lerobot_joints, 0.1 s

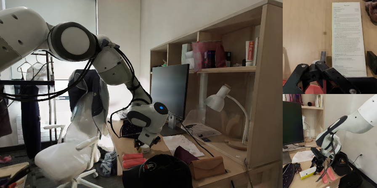R joints 0 51 6 -94 53 143 63, 684 155 19, 12 57 -81, 98 -22 -1, 72. Camera 243 -501 432, 54 83 -12, 84 -54 1
{"j1.pos": -0.1, "j2.pos": 51.2, "j3.pos": 6.4, "j4.pos": -93.7, "j5.pos": 53.1, "j6.pos": 143.0, "j7.pos": 63.0, "grip.pos": 81}

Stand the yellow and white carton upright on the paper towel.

{"j1.pos": 0.2, "j2.pos": 51.2, "j3.pos": 6.4, "j4.pos": -93.9, "j5.pos": 53.2, "j6.pos": 144.2, "j7.pos": 62.4, "grip.pos": 81}
